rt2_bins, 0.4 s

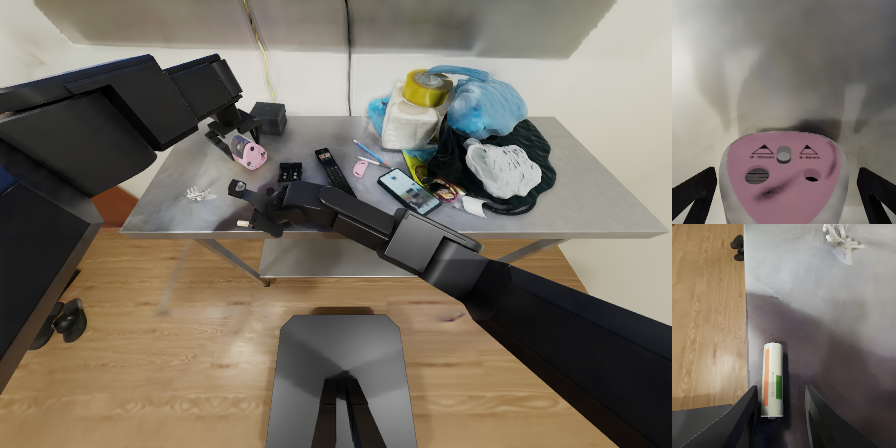R 465 228 15, 10 78 -62, 99 -12 1, 32. L 711 304 38, 0 0 -100, 79 -61 0, 93. Base. Camera 220 25 423, 50 0 -87, 0 -100 0

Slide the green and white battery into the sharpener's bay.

0 128 128 127 128 128 128 255 126 127 123 126 130 128 113 128 128 128
